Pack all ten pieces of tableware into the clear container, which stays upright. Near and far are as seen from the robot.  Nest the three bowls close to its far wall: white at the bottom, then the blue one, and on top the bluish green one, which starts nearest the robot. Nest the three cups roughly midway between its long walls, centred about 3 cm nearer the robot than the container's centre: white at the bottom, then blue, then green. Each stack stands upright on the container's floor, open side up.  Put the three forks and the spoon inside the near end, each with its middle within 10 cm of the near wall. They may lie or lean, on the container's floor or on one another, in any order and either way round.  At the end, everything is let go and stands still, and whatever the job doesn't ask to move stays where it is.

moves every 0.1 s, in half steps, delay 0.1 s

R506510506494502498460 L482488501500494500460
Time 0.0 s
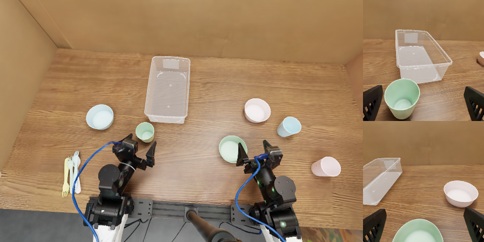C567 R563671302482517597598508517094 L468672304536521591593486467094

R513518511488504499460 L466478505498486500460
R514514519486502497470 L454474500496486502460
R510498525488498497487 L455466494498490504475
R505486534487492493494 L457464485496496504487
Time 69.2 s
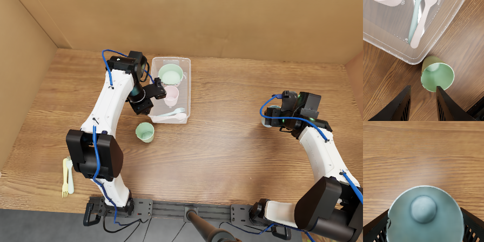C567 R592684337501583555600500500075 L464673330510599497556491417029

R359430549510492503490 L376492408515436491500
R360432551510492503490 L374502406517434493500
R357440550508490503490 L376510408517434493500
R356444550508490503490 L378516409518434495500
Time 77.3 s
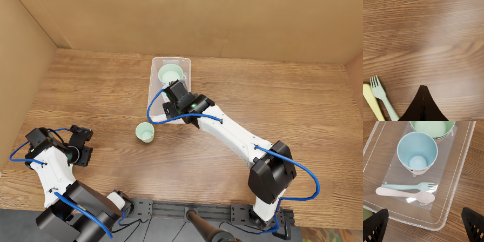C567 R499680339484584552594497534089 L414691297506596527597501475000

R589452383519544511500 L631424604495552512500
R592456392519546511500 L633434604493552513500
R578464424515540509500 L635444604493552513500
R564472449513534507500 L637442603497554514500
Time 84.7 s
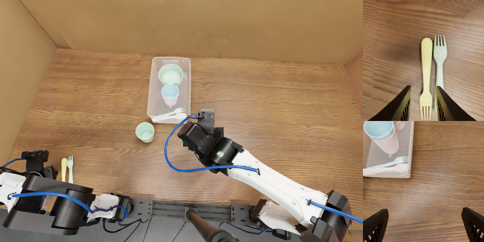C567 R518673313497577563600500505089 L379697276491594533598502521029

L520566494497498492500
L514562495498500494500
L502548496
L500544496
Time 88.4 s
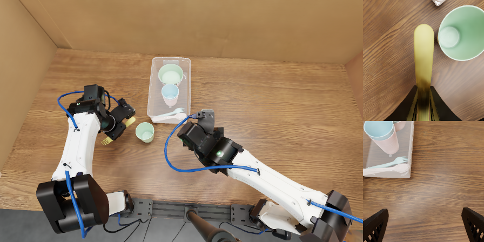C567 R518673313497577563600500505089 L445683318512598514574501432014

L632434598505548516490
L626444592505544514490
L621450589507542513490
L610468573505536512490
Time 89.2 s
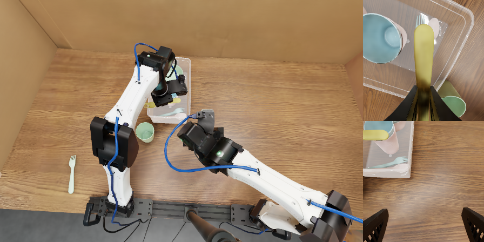C567 R518673313497577563600500505089 L485678343506600504533502406014

L522514522508510503490
L509496517510506501490
L504490506506504504490
L502490500
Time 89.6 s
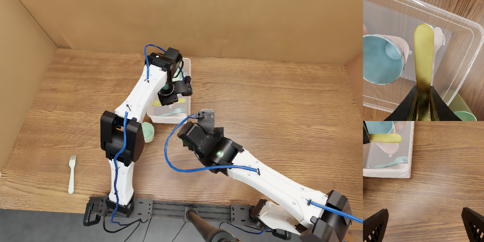C567 R518673313497577563600500505089 L489682346506600505529503404014

L502490500
L502490500
L504490500
L504490500
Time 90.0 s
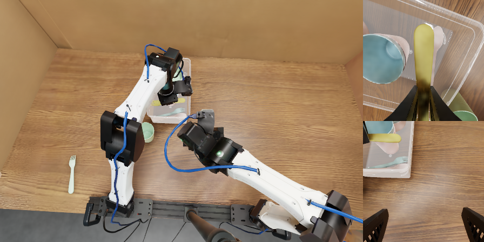C567 R518673313497577563600500505089 L488682346505600505528504404014

L504490500
L502490500
L500490502
L500490502
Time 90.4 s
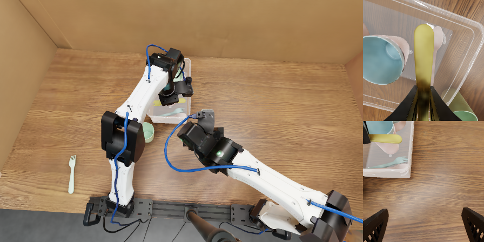C567 R518673313497577563600500505089 L489682346504600506527505404014

L502490504
L502490504
L502492504
L502496502
L500496500
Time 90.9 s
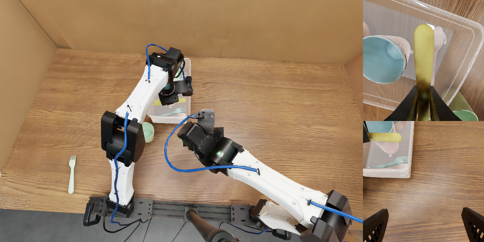C567 R518673313497577563600500505089 L489681346504600506527505404014

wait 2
L499530492496500500490
L499562484492500501490
L499584482492498501490
L498584478490498501490
L499578484492498501490
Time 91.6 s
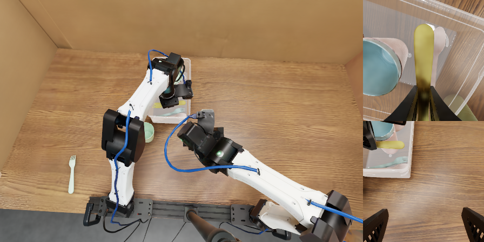C567 R518673313497577563600500505089 L489689346504600506527505404014

L499578486492498501490
L499576488492498501490
L499572486492498501490
L497564484490498501490
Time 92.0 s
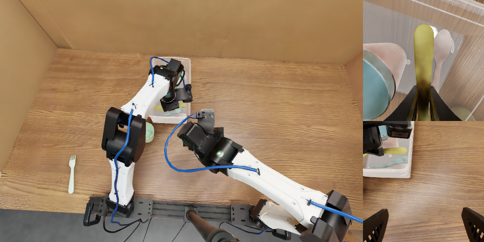C567 R518673313497577563600500505089 L490696348505599509527507404014

L497558482488498501490
L497548484488498501490
L497544482490498501490
L495540482490498501490
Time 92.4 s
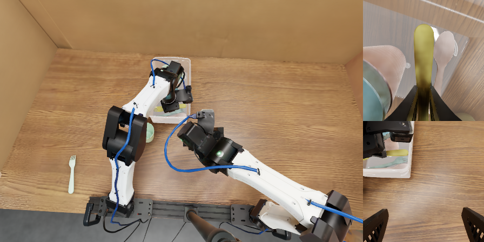C567 R518673313497577563600500505089 L490699348505599509527507404014

L495538482490498501490
L495534482490498501490
L495534482490498501490
L497528486490498501514
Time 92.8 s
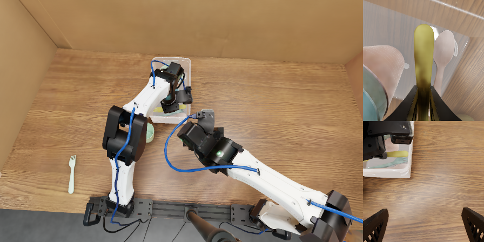C567 R518673313497577563600500505089 L490700347505600508527507404014

L499520492494498500509
L505478508504500498507
L508440523512500495500
L499410516512496495500
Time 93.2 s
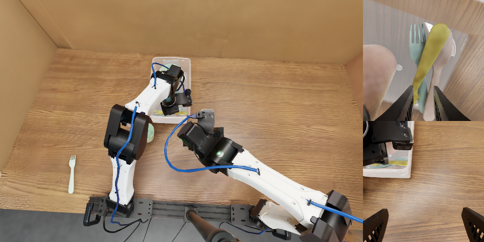C567 R518673313497577563600500505089 L490703346504600505527504404023

L489382511513494493500
L452372480509480493500
L420360456509468493500
R476502502500496498500 L385374441513456491510
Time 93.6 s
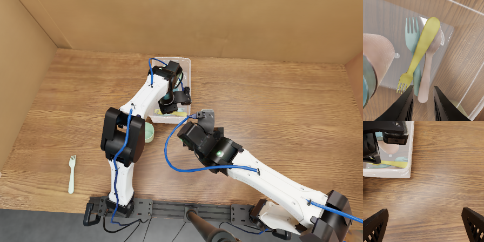C567 R518673313497577563600500505089 L486693342504600502530501405023

R450504504500494498500 L370404426513450489510
R419506513500492500500 L367436414511446489505
R397506512502488500500 L368454410511442489500
R375506516502486502500 L369464412515438489500
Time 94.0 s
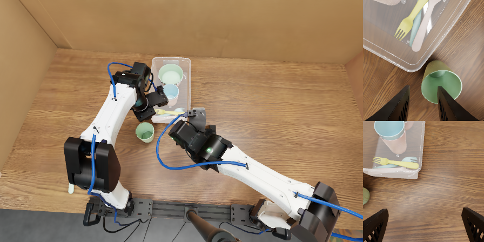C567 R511673315496578562600499508089 L467681330507600506551501414032

R359506519502482504500 L369470414515436491500
R349508520502478504500 L369478414515434491500
R345510518502476504500 L371486414515434493500
R357520513500474500500 L373492412515436493500
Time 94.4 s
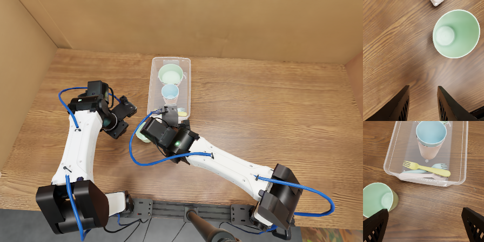C567 R485675320488577562598500519089 L441679313508599514582502443032

R368528507498474496500 L375494412518440495500
R402540500497478492500 L379498413518446497500
R429548494495482490500 L383500413516452499500
R461552491495488492500 L387512415514458497500
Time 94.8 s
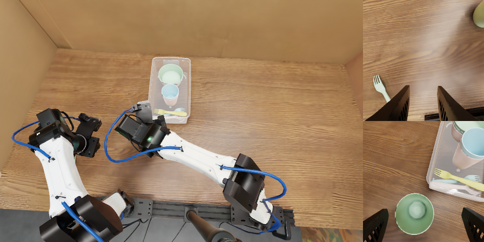C567 R466679323481577561596501528089 L421680299505598521597500476032

R481550491498492496500 L389522415512462497500
R489534491 L399538420512472495500
R501530486498496494500 L410552423510478495500
R505528484495496492500 L425562444512486501500
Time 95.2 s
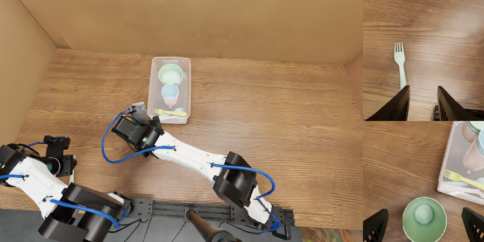C567 R461683323479576561595501531089 L399686282500596527600497508032

R505526486495496492500 L437568461513492507500
R503520488498496494500 L463550483509498507500
R501514490498496496500 L482530495507502507500
R503514490498496494500 L490508503505504508500
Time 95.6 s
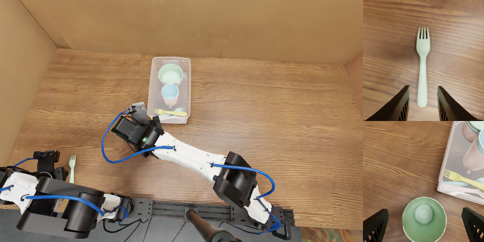C567 R461683323479576561595501531089 L389697276496595531599499516032

R503514490498498494500 L494498500504502504500
R501514490 L498496498
R501514490 L498496498
R501514490 L496496496
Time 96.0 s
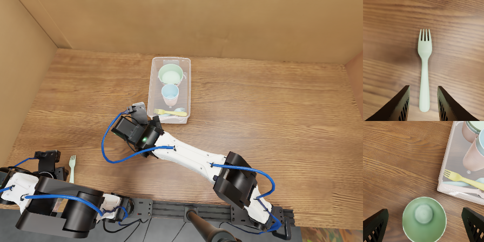C567 R461683323479576561595501532089 L388698276495595532599500515032

R501514490 L496496496
R501512492 L498496498
R501512492 L498496500
R500512494 L498496500
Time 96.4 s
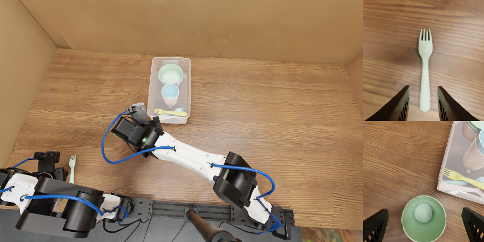C567 R461684323479577561595500532089 L388698276495594533599501515032

R502510498 L498496500
R504508500
R504504500
R504502500
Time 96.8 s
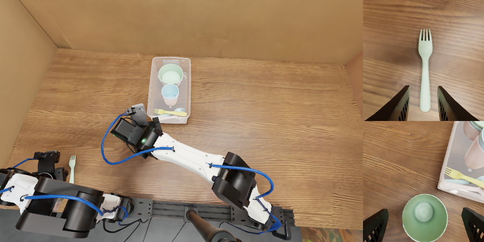C567 R461685322480577560595500532089 L388698276495594533599501514032

R504502500
hold
hold
hold
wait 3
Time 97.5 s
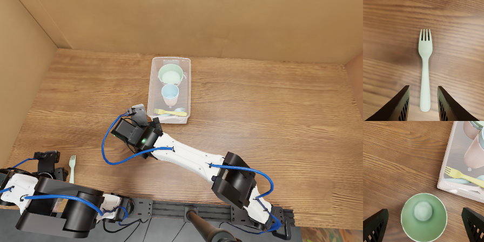C567 R461685322480578560595499532089 L388698276495594533599501514032

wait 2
R504524500500500498500
R508552497498500496500
R504552500
R498538502
R492524505500500502500
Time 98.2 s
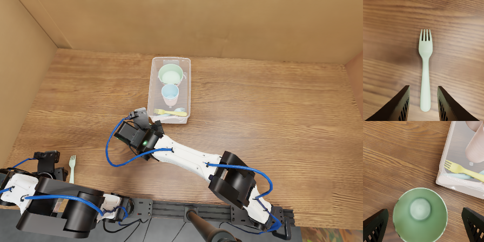C567 R463691321482579559594497533089 L388698276494594533599501514032

R492518505
R494516504
R496516504
R496518502
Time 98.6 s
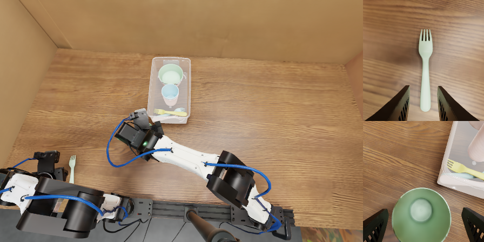C567 R463693321481578559595498533089 L388698276494594533599501514032

R496520502
R496524502
R496526502
R496528504
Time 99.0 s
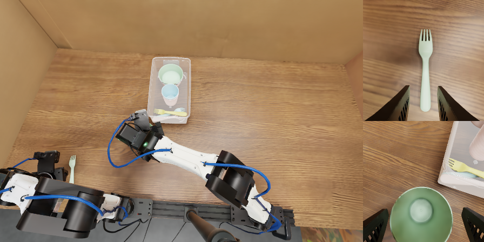C567 R463695321481578559594498533089 L388698276494594533599501514032

R496528504
R494524504502500502500
R494522504
R494516504
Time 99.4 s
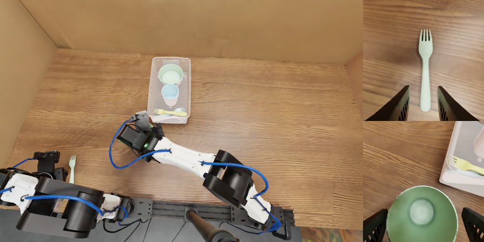C567 R462698321481578559594498533089 L388698276494594533599501514032

R496510504
R496508504
R496506504
R494506504
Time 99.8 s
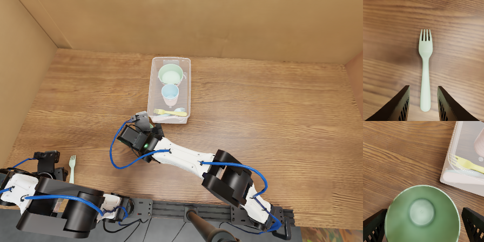C567 R462699322481578559594498533089 L388698276494594533599501514032

R496504504
R498502502500500502460
R496496502500500504460
R498494502500500502460
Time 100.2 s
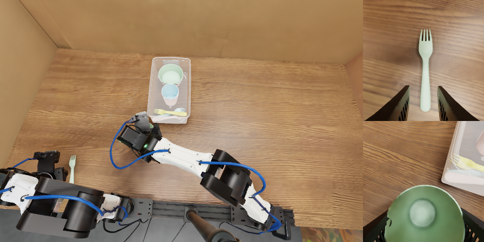C567 R462700322481578559594498533075 L388698276494594533599501514032

R500496500500500502460
R500496500500500502460
R500496502
R489444507505500510490
R477396514507500515490
R477350516510500519490
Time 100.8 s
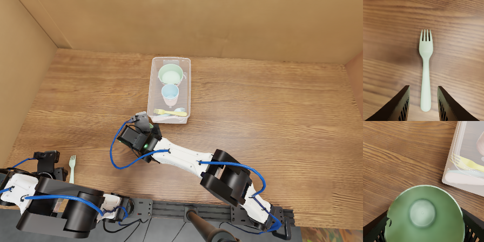C567 R462700322481578559594498533075 L388698276494594533599501514032

R474308520512500523490
R492282523512502521490
R506270528512504521490
R523294536509504517490
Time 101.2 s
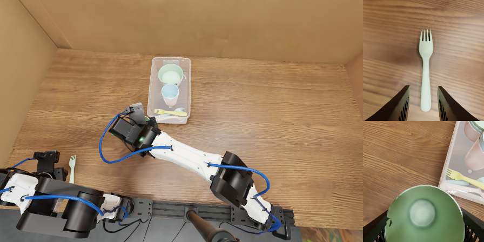C567 R460681323480578560594498533075 L388698276494594533599501514032

R540326549509506513490
R558378572507506507490
R567424589504504504490
R575490614498500498490
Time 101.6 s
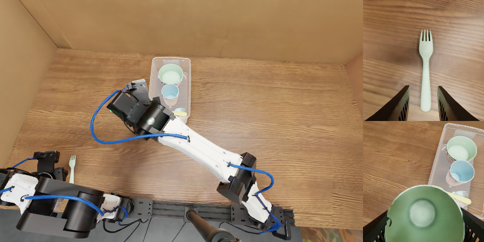C567 R467655332479574564596502529075 L388698276494594533599501514032

R579534630493496493490
R571550633494492494490
R562546627496488498490
R542540597498484500490
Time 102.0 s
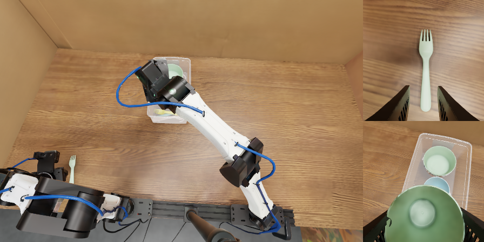C567 R482661354485577562597499525075 L388698276494594533599501514032

R526542572500482502490
R501524538502484504490
R489520511500486502490
R484510497498490502490
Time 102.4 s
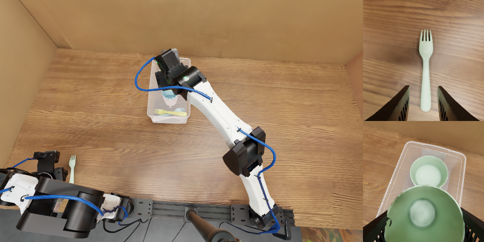C567 R489666367482575563596499529075 L388698276494594533599501514032

R488504495498492502490
R490502495498494502490
R490502495
R492500497
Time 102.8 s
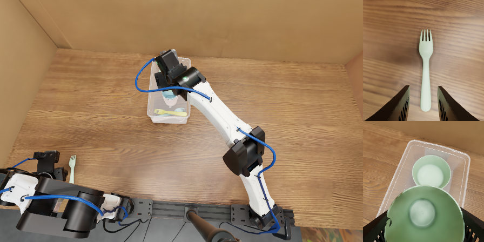C567 R488667367480575563595499531075 L388698276494594533599501514032

R492500497
R492500497
R494500498
hold
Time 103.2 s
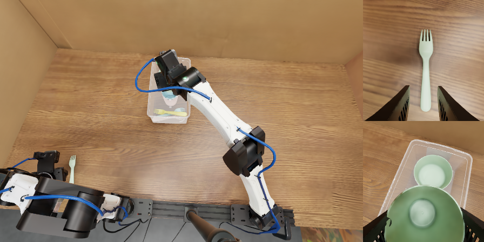C567 R487667367479576562595500533075 L388698276494594533599501514032

hold
hold
hold
R502530498498500498490 L512530497498500496500
R504560496496500496490 L524560494497498492500
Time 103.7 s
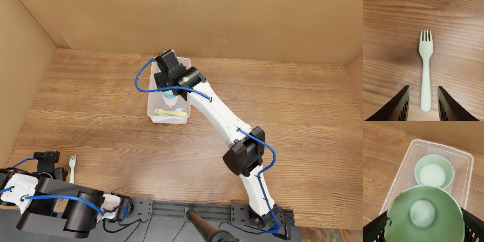C567 R487668367478575562594501533075 L387698276494594533599502514032

R507576491494500494490 L527576492497498490500
R507558493 L537586491495498484500
R504548498498500498490 L529578492495498486500
R504552498496500496490 L525572492495498488500
